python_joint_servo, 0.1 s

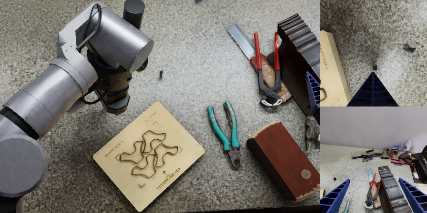R joints -10 -55 -40 -136 -70 71 -76, 441 -315 257, 92 28 -28, 28 -96 -3, 103. L joints -109 31 -98 -47 113 92 -68, 460 126 32, -13 22 -97, 87 50 0, 1. Camera 200 6 819, 30 -1 -95, -3 -100 0
right.servo_j([-0.179, -0.966, -0.690, -2.382, -1.218, 1.243, -1.325])
right.gripper.move(0.103)
left.servo_j([-1.904, 0.547, -1.716, -0.826, 1.970, 1.598, -1.195])
left.gripper.move(0.001)

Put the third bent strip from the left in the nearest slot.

left.servo_j([-1.912, 0.551, -1.714, -0.826, 1.972, 1.607, -1.193])
left.gripper.move(0.000)
